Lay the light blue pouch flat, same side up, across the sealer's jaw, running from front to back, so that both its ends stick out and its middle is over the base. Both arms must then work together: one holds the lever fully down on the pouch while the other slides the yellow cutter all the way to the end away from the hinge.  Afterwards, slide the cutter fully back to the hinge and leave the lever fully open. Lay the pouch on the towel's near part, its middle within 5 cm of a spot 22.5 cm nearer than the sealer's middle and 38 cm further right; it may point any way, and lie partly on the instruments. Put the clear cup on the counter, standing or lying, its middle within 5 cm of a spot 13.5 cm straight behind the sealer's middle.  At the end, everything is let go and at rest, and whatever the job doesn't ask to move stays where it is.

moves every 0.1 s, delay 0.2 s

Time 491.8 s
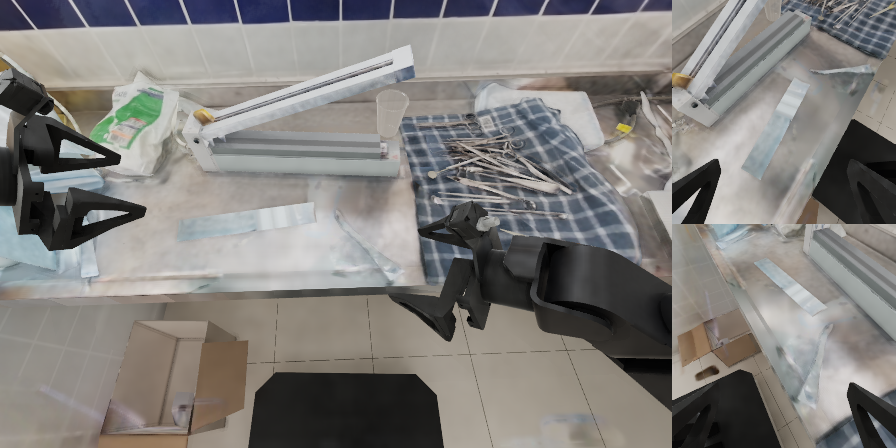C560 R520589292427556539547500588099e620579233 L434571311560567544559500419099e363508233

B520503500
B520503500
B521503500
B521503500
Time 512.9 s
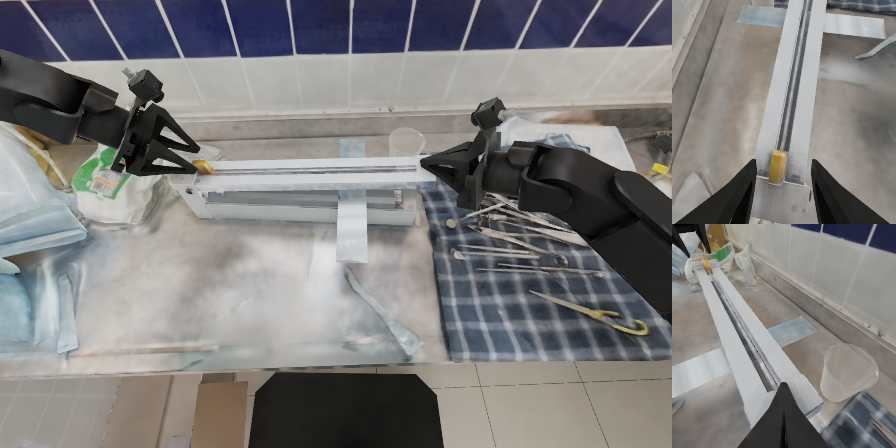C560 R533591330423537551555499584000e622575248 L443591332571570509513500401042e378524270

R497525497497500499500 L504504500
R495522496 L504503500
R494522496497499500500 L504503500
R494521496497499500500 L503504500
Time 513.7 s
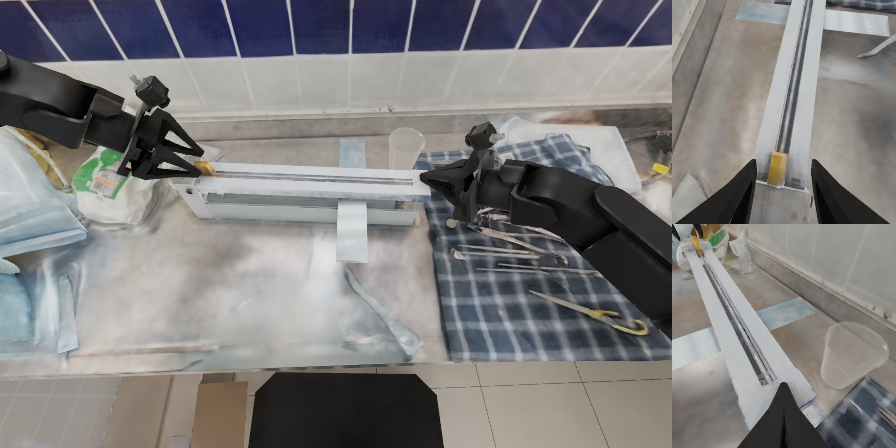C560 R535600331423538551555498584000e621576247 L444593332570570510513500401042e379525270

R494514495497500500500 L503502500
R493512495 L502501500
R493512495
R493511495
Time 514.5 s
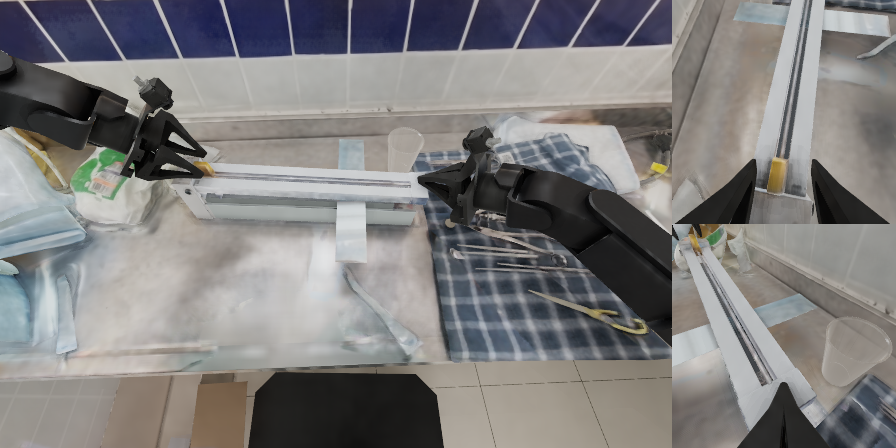C560 R535602331423538551555499583000e620577247 L445593332571570509513500401042e379525271

R496510495
R496510495 L499503501
R496510495 L498505502
R496510495 L497507502
R496510495 L497507503
R496510495 L498504502499500500495
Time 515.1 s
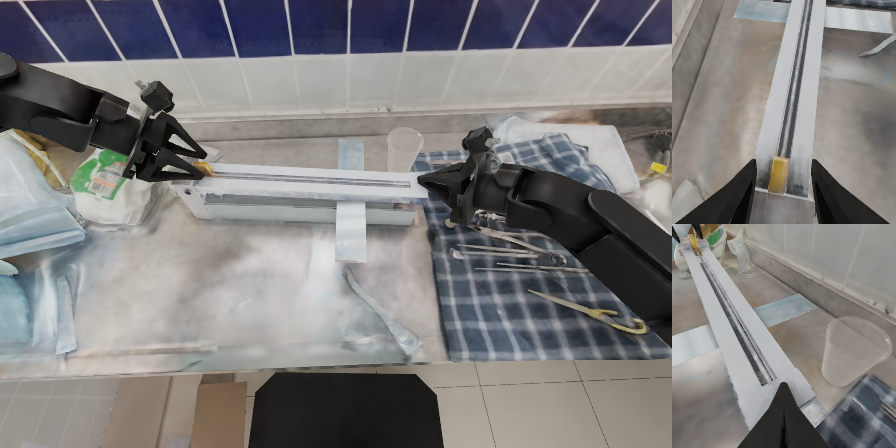C560 R534602331423538551555499583000e620577247 L444595332571570509513501401042e379526271

R496510495 L500501501499500500495
R496510495 L500499501500500500490
R496510495 L500498501500500500490
R496510495 L500499501500500500490
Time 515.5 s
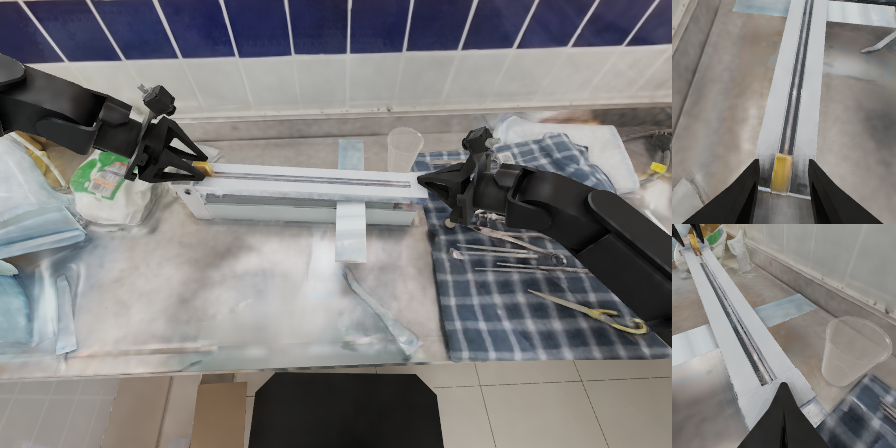C560 R534602331423538551555499583000e620577247 L444596332570570509512500401036e380527272

R496510495 L500498501500500500490
R496510495 L500499501500500500490
R496510495 L500498501500500500490
R496510495 L500499500500500500491
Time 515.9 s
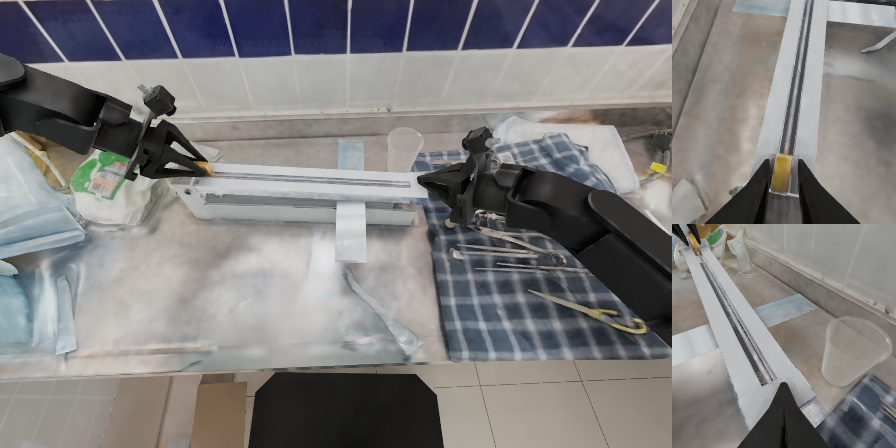C560 R534602331423538551555499583000e620577247 L444596333570570509512500401022e380527272

R496510495 L501499499500500500493
R496510495 L500500499500500500495
R496510495 L500499499500500500495
R496510495 L510500499500500500505
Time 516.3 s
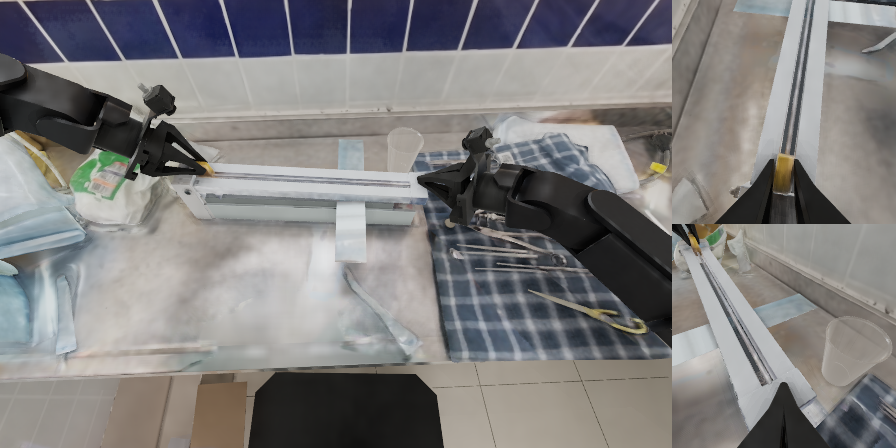C560 R534602331423538551555499583000e620577247 L444597333570570509513500401015e380527272

R496510495 L520500498
R496510495 L533500499
R497510495 L541499499
R497510495 L539499498
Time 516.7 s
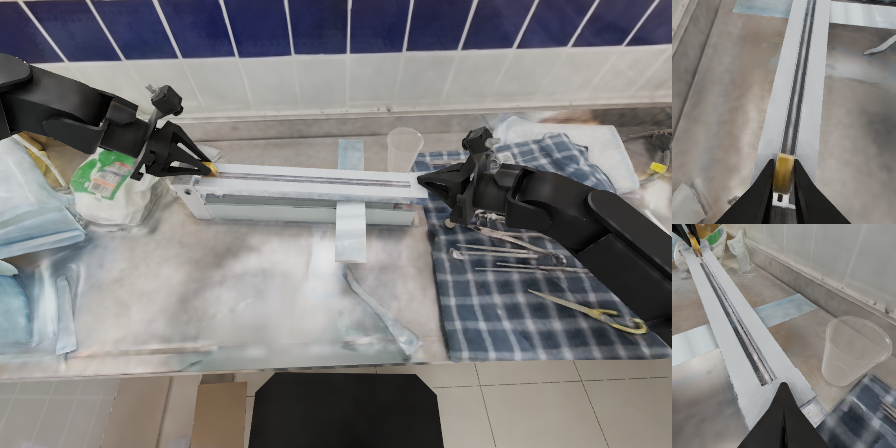C560 R534602331423538551555499583000e620577247 L447597333569571510513501401015e381527273

R496510495 L538499497
R496510495 L539499498
R497510495 L537499498
R496510495 L538499497
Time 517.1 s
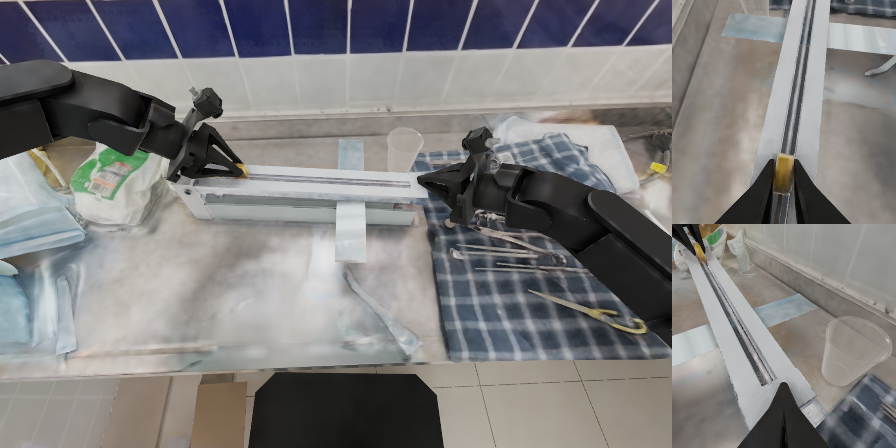C560 R534602331423538551555499583000e620577247 L461597332569571510513501401015e384529277

R496510495 L539499497
R497510495 L537499497
R496510495 L538499497
R496509495 L538499497
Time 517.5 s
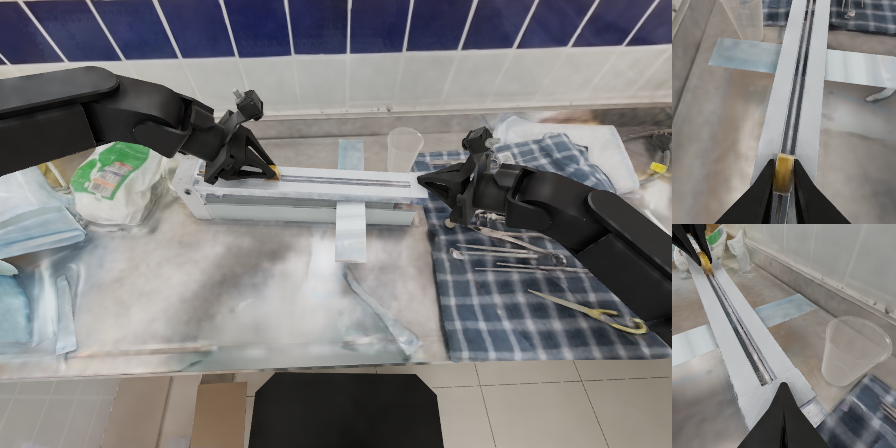C560 R534602331423538551555499583000e620577247 L474598332569571510513501401015e389532282

R496510495 L537499497
R496510495 L537499497
R496510495 L538499498
R496509495 L536499497
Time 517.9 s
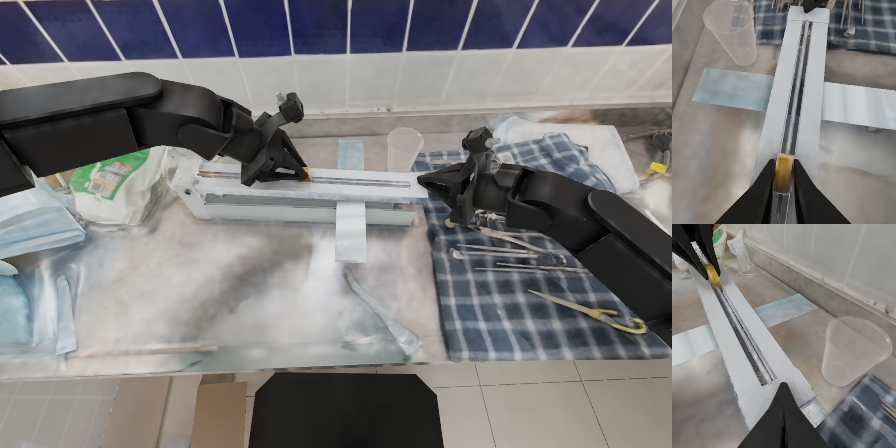C560 R534602331423538551555499583000e620577247 L488598331569571510513501401015e395535288

R496510495 L536499496
R497510495 L536500497
R496509495 L536500497
R496510495 L536499497
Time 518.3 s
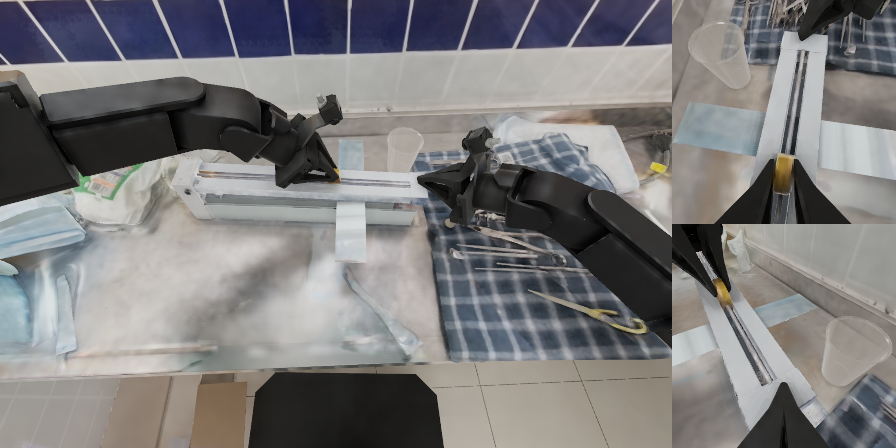C560 R534602331423538551555499583000e620577247 L501599331569571510513501401015e403538293

R496510495 L535499496
R496510495 L536499496
R497510495 L523499496
R497510495 L518499496
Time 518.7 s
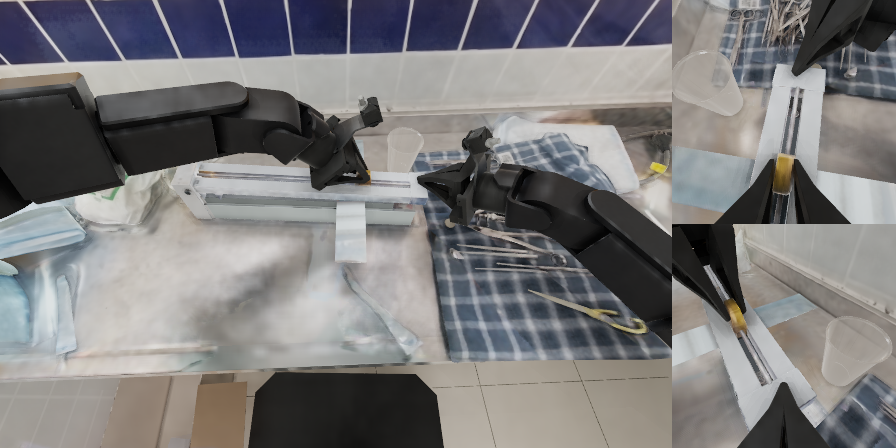C560 R534602331423538551555499583000e620577247 L514599330569571510513502401015e411541298

R497510495 L517500497
R496510495 L521500496
R496510495 L518499496
R497510495 L514499497
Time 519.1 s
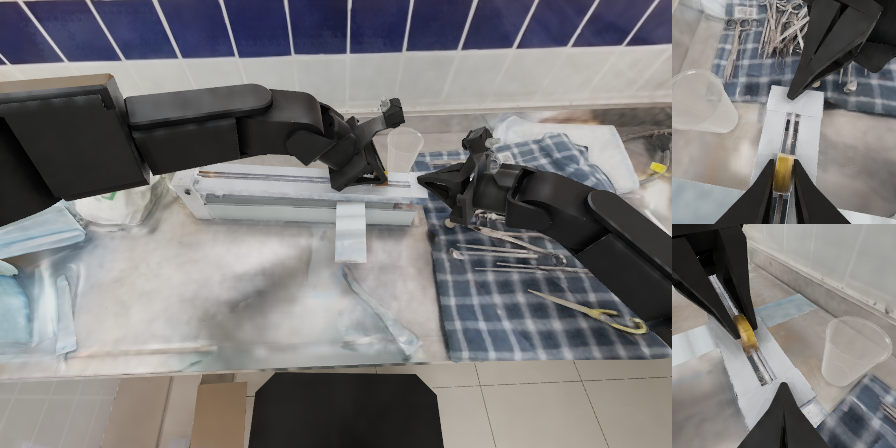C560 R534602331423538551555499583000e620577247 L520599330569571510513502401015e417543300

R497510495 L512499497
R496510495 L512499496
R497510495 L512499497
R496510495 L512499497
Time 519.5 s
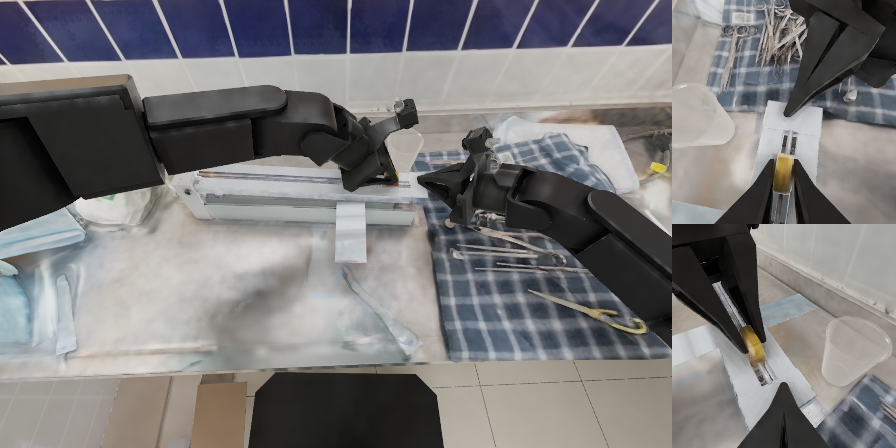C560 R534602331423538551555499583000e620577247 L524599330570571510513502401015e420544302

R497510495 L510499496
R496510495 L507499496
R496510495 L508498496
R497510495 L508498496
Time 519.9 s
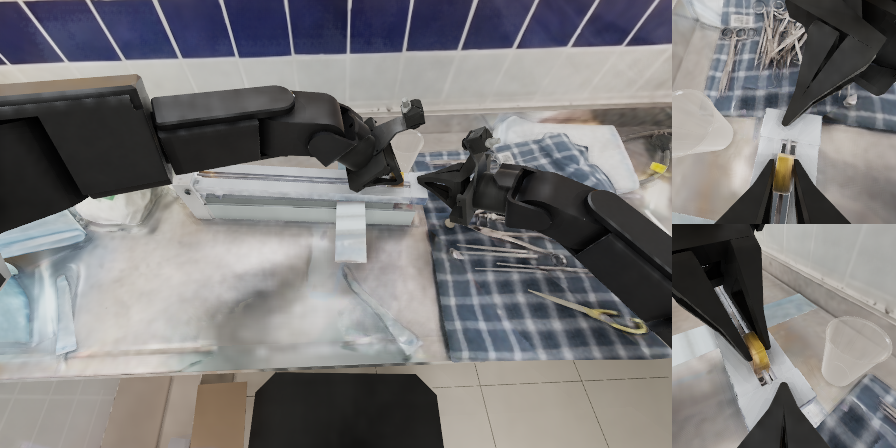C560 R534602331423538551555499583000e620577247 L526600330569571510513502401015e421544302

R497510495 L507498496
R496510495 L508498496
R496510495 L507498496
R496510495 L507498496
R497510495 L507498496
R497510495 L497498496
R496510495 L487498497
R496510495 L472497499
R497510495 L461497499
R497510495 L461498499
R497510495 L463498499
R497510495 L462498499
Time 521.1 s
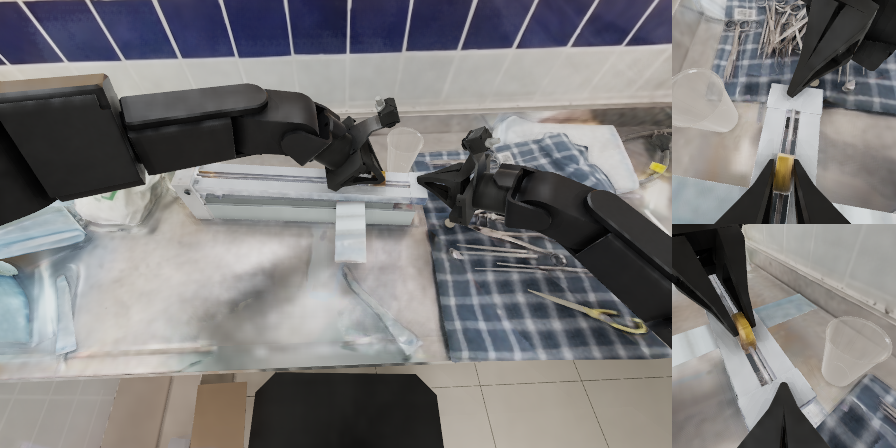C560 R534602331423538551555499583000e620577247 L516599330571570509512501401015e414542299

R497510495 L462498500
R497510495 L461498500
R497510495 L461497500
R497510495 L462498501
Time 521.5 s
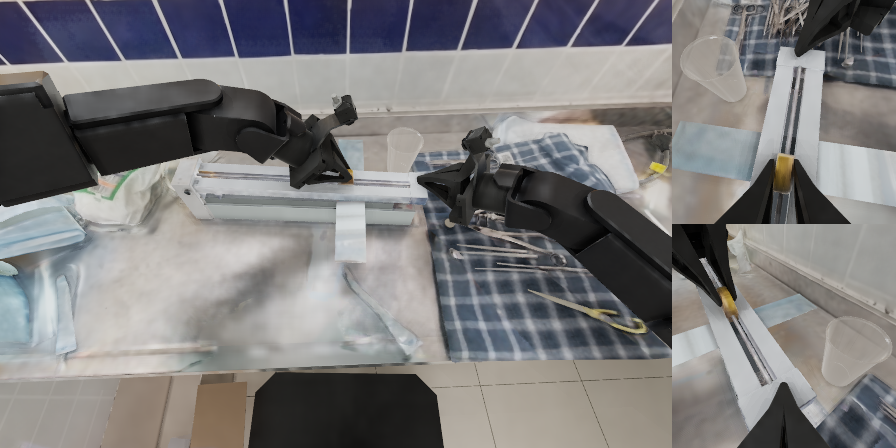C560 R534602331423538551555499583000e620577247 L503599331571570509512500401015e404539294

R497510495 L462498501
R497510495 L462498501
R497510495 L462497501
R497510495 L461497502
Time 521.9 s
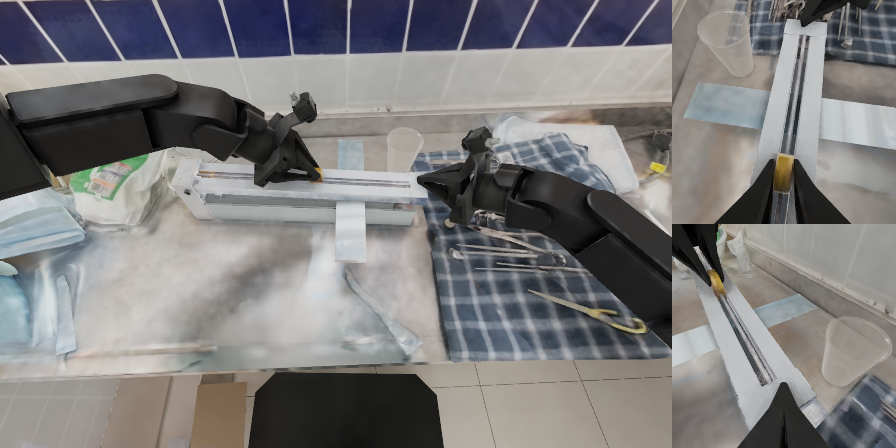C560 R534602331423538551555499583000e620577247 L489598331571570509512500401015e396536289

R497510495 L460498502
R497510495 L461498502
R497510495 L460498502
R497510495 L459498502
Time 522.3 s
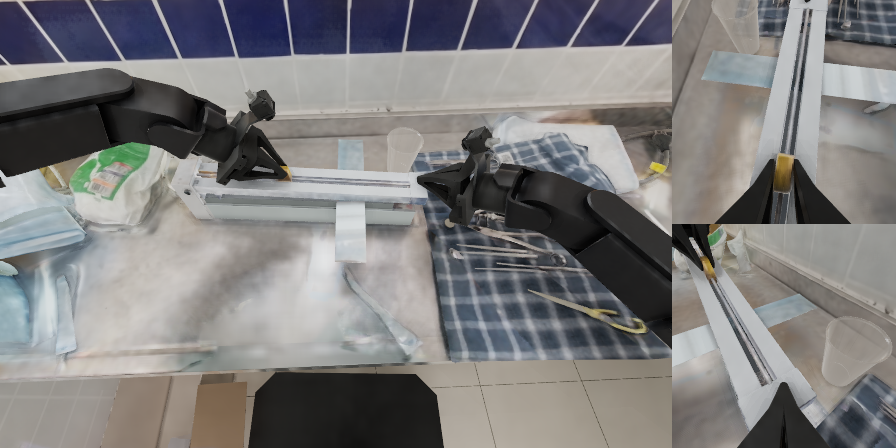C560 R534602331423538551555499583000e620577247 L476598332571570508512500401015e390532283

R497510495 L459498503
R497510495 L459498503
R497510495 L459499503
R497510495 L460499502
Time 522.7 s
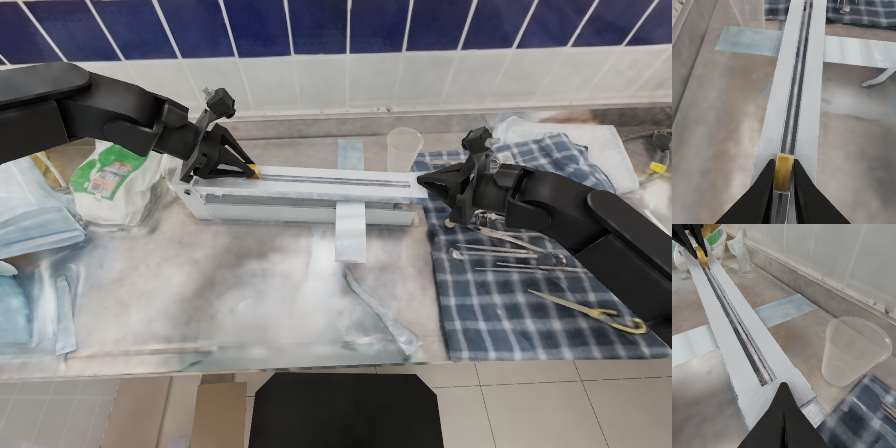C560 R534602331423538551555499583000e620577247 L463597332571570508511500401015e385529278

R497510495 L472499502
R497510495 L476500501
R497510495 L477500501
R497510495 L474500502
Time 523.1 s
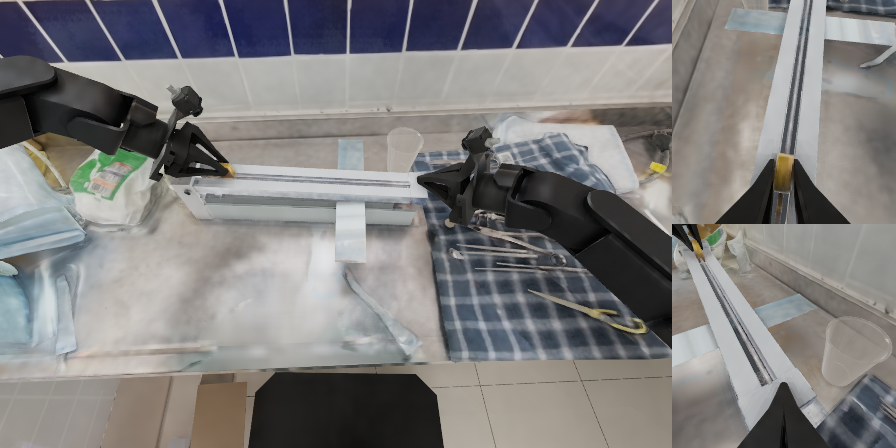C560 R534602331423538551555499583000e620577247 L453597332571570508511500401015e382527275

R497510495 L476499502
R497510495 L479500502
R497510495 L482500501
R497510495 L482500502
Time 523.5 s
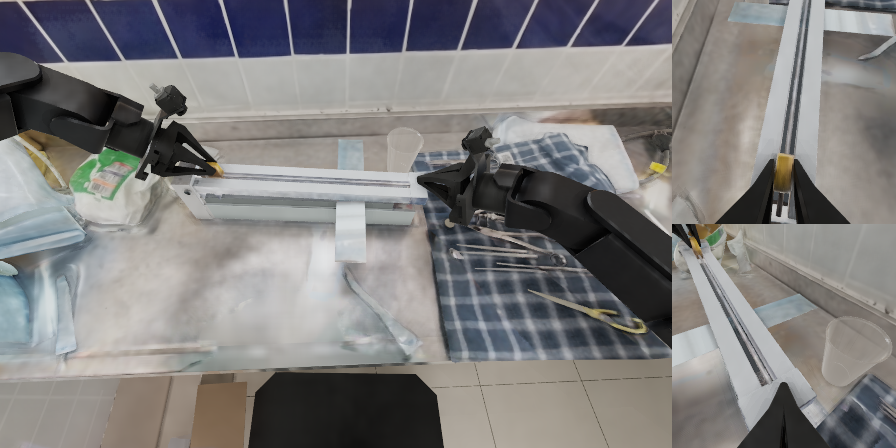C560 R534602331423538551555499583000e620577247 L447596333572569507510500401015e381527274

R497510495 L482500501
R497510495 L482500502
R497510495 L483499502
R497510495 L486500502
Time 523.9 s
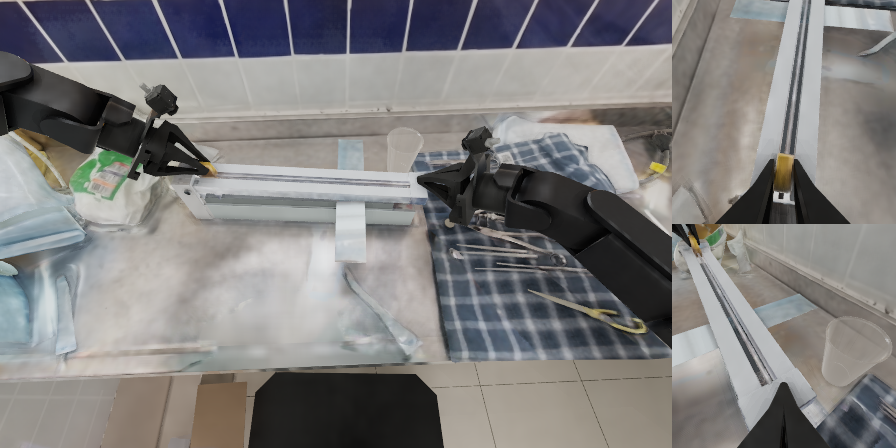C560 R534602331423538551555499583000e620577247 L445596333572569507510500401015e381526273

R497510495 L488500502
R497510495 L489500501
R497510495 L489500501
R497510495 L489500501
R497510495 L490500501
R497510495 L490500502
R497510495 L490500501
R497510495 L490500501500498502526
R497510495 L490500502500498502526
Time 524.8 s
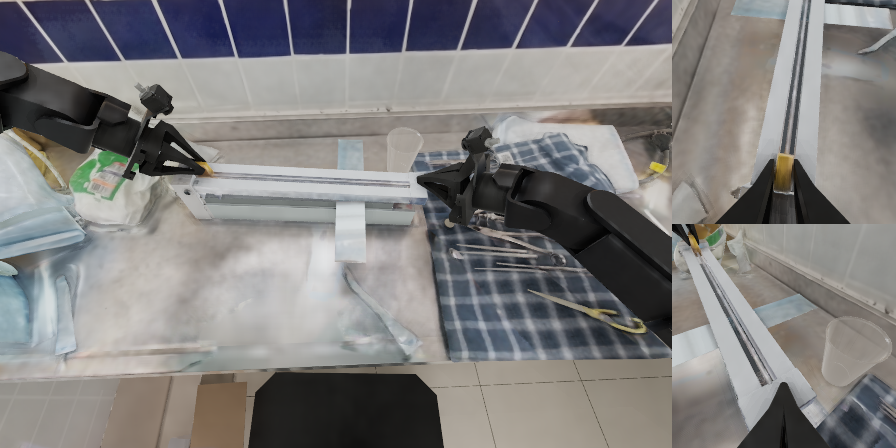C560 R534602331423538551555499583000e620577247 L443596333572569507510500401015e380526273

R497510495 L494498502500498500517
R497510495 L503498501
R497510495 L504499501
R497510495 L504499501
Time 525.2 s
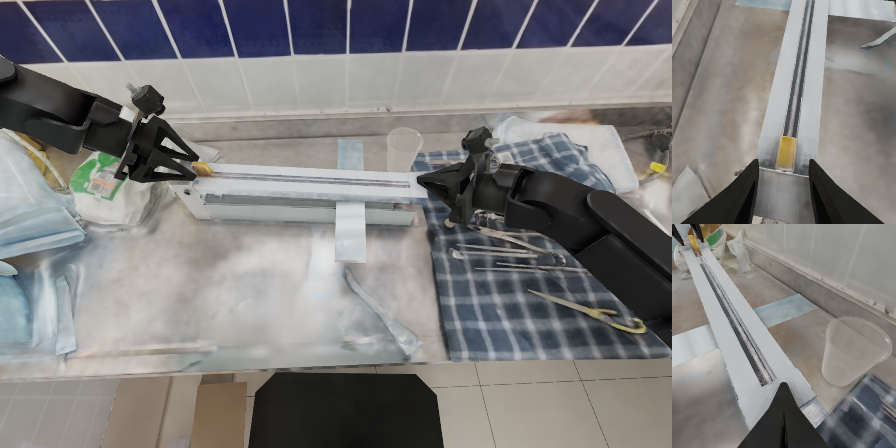C560 R534602331423538551555499583000e620577247 L440597333571570509513499401039e380525271

R497510495 L503499501
R497502495 L502490499
R497495495 L501481498
R496480495 L499468493501499499500
R495465496 L495462487500497499500
R494448499503498501500 L491466480500493498500
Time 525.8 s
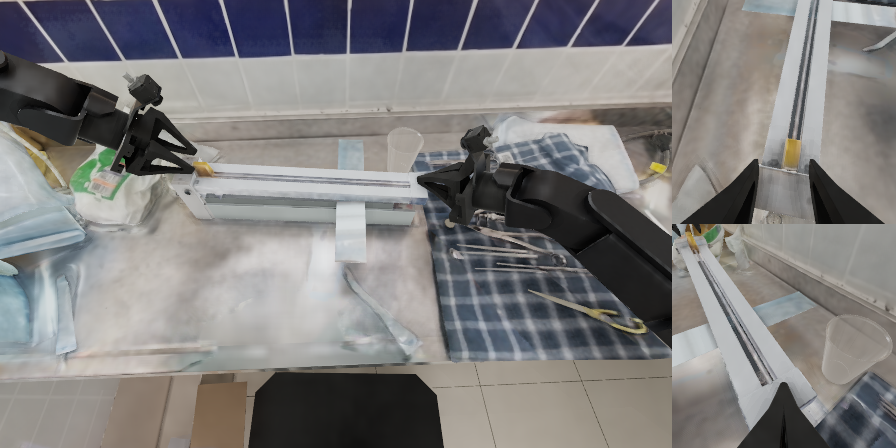C560 R534602330424541551556501583000e620577247 L440592334570571510514500401039e379524270

R495437504505499501500 L491474477500490498500
R497437506506500500500 L494482473499492498500
R496444503505500500500 L497485476500494498500
R494449502504499501500 L500486480500493497500
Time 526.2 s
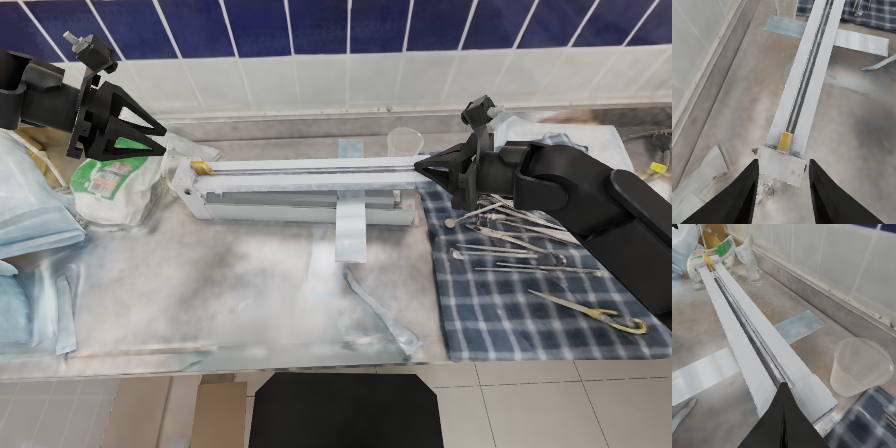C560 R530589329423543548555504584000e620575250 L435579330569570521528501404039e373517259

R496461502505499501500 L501491483499496498500
R494460502505500501500 L503496487
R492458502 L506499494
R485447501505499503500 L505499495
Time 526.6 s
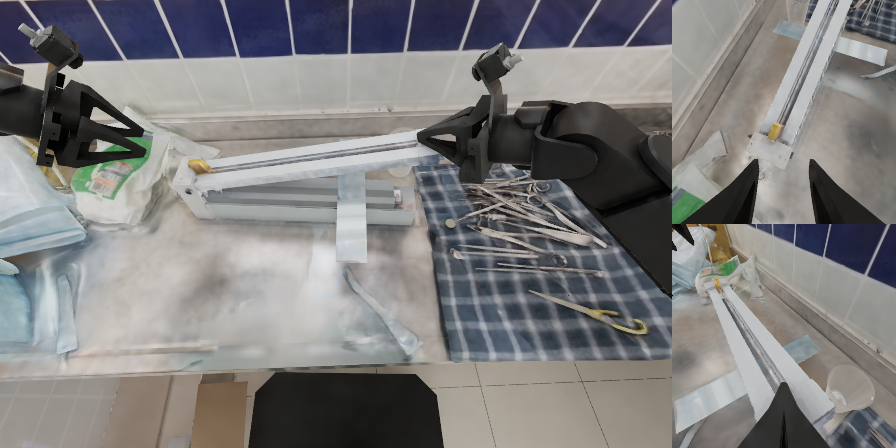C560 R528576330424543549555502584000e620573255 L432575325567569528537501407039e369514250

R486457500505498503500 L505500495
R495468486504501502500 L504500496
R502474474502505501500 L502500497
R504483462503506500507 L501499498
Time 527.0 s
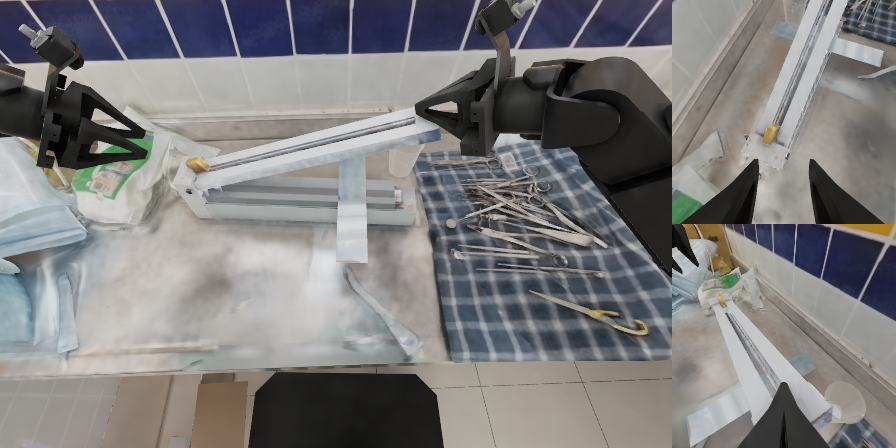C560 R525564330425543550556502583000e619572259 L433575324568568527537500407039e369514250

R507495459503507500507
R510502463501506499507
R505508469501509498512
R499514475501513497512
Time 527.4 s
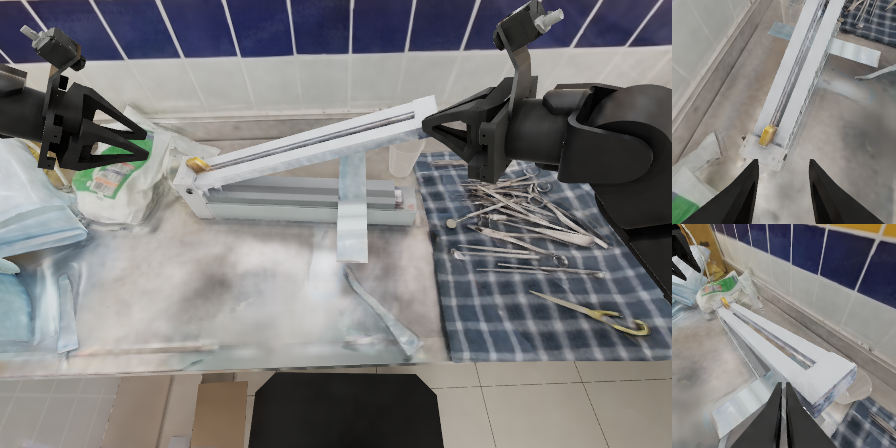C560 R526563318430543557565504576003e619576253 L434575324568568526536500407039e369514250

R489513475499506500507
R479513479499505502517
R485518487499512500516
R480519484496507502509e465533485
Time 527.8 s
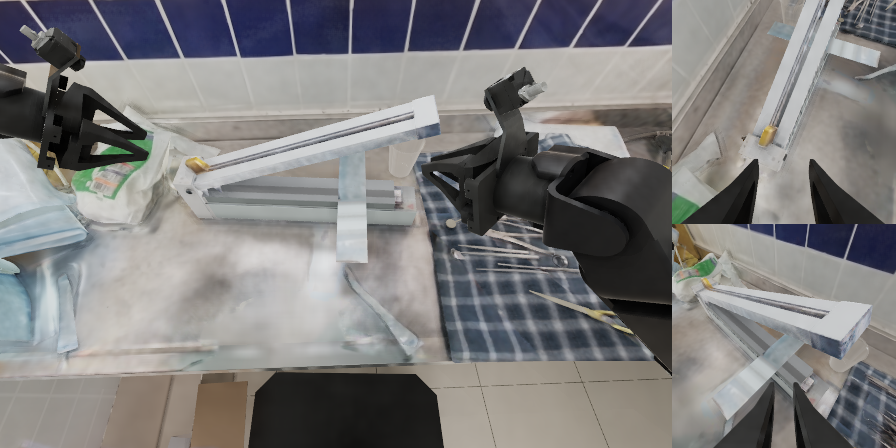C560 R528571312445547569578499563018e615583245 L434575324568568526536500407039e369514250

R477518487497509502515e457534483
R483519496499517500514
R471526493495515502519
R473527497495516501513
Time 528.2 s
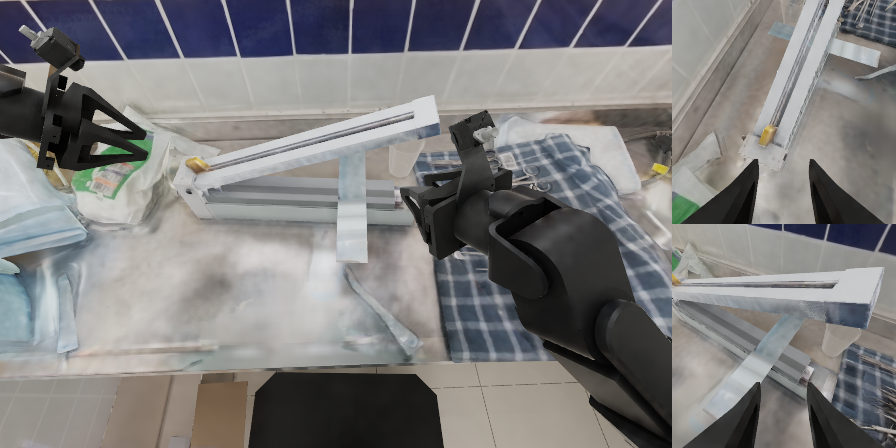C560 R523579308460549578588498547039e600595240 L434574324568568527536500407039e369514250

R476523502496517501518
R475523502495518501512
R476522503496517501516
R477521504496514501511
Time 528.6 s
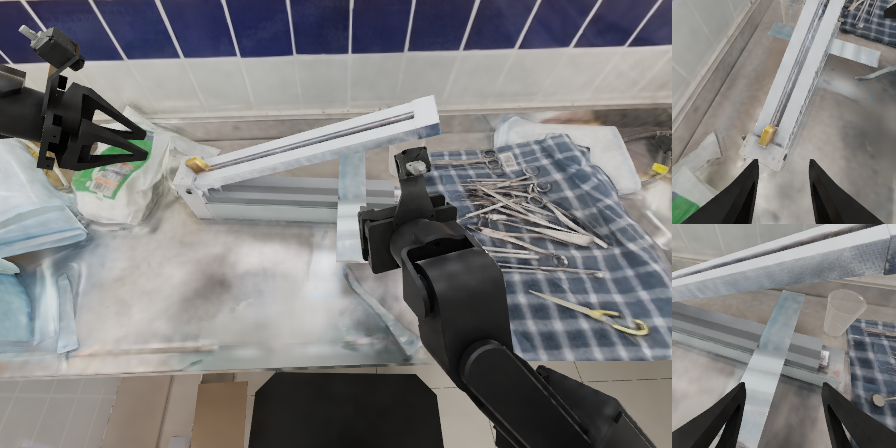C560 R515588308482552583598499522062e577606233 L434574324568568527536500407039e369514250

R486517503497510499506
R492514504498505500507
R497513505500503500506
R499512505500503499500
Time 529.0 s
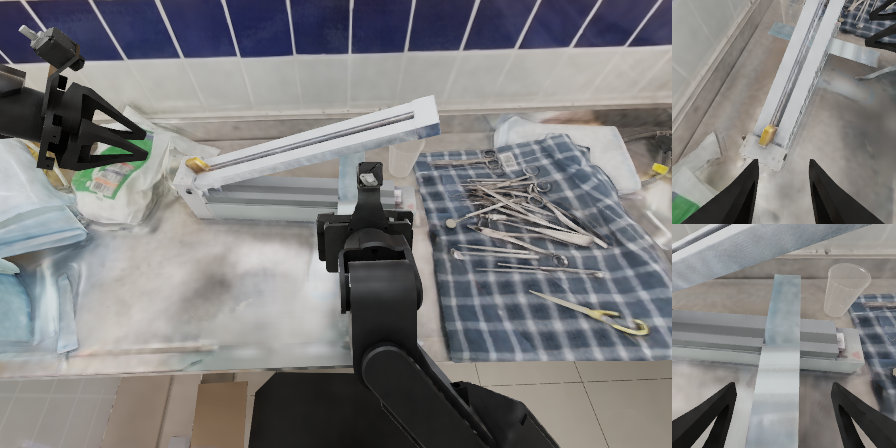C560 R507596309496556583600501504076e559609228 L434574324568568527536500407039e369514250

R498511503499503500500
R498507503
R499506503499502500500e502499509
R500506504e503498512
